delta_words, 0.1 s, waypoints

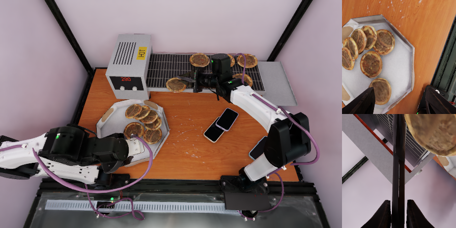R 36 569 528, -84 34 43, -6 72 -69, 14. L -160 592 216, 34 86 38, 28 30 -91, 50. Camera 851, -1 85 52, 100 2 0

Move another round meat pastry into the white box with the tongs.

R left 3 up 20 near 16 tipaway 10 cw 5 tipright 3 close 14 L right 9 up 22 away 10 ccw 10 tipright 9 open 1
